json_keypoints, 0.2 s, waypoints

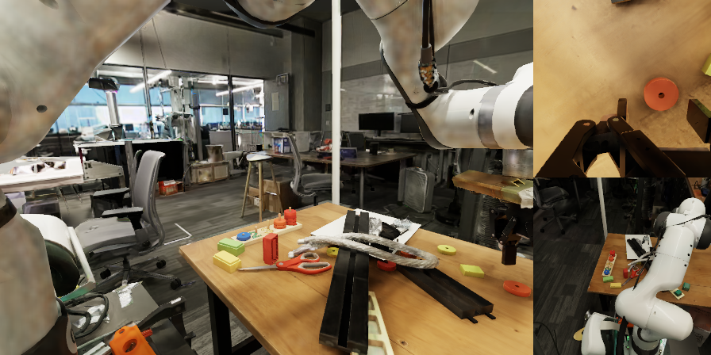R 692 -253 50, -1 -4 -100, 61 80 -4, 55. Camera 76 -304 319, 60 77 -21, 78 -62 -3
{"arm": {"points": [693.9, -248.3, 169.7, 669.7, -282.9, 51.2, 715.3, -223.0, 48.4]}}

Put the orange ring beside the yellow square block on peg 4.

{"arm": {"points": [699.5, -249.7, 163.3, 676.5, -280.4, 43.4, 721.5, -219.1, 43.2]}}
